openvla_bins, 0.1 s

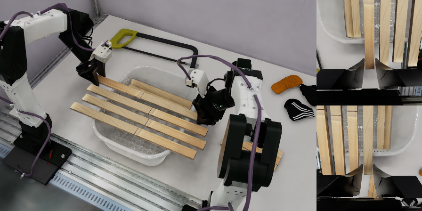R 135 33 948, -60 23 76, 44 -71 56, 28. L -203 -95 1057, 60 69 40, -44 71 -55, 35. Camera 904, 0 -63 -78

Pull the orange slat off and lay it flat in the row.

128 128 128 128 128 128 41 127 128 129 128 128 128 42
